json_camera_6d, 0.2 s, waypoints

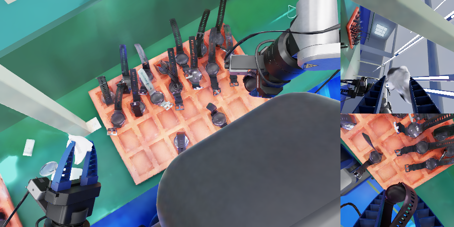R 226 -79 772, -13 20 97, 8 -97 21, 44. L -174 68 567, 20 -98 -4, -48 -6 -88, 43. Camera 897, 0 -22 -97
{"right": {"position": [0.226, -0.079, 0.772], "rotation": [-0.988, -0.108, -0.112, 0.082, -0.974, 0.212], "gripper": 0.044}, "left": {"position": [-0.174, 0.068, 0.567], "rotation": [-0.856, -0.195, 0.479, -0.477, -0.064, -0.877], "gripper": 0.043}}

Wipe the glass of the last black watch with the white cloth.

{"right": {"position": [0.110, -0.066, 0.750], "rotation": [-0.910, 0.044, -0.413, -0.116, -0.982, 0.150], "gripper": 0.000}, "left": {"position": [-0.174, 0.068, 0.567], "rotation": [-0.856, -0.196, 0.479, -0.476, -0.062, -0.877], "gripper": 0.000}}
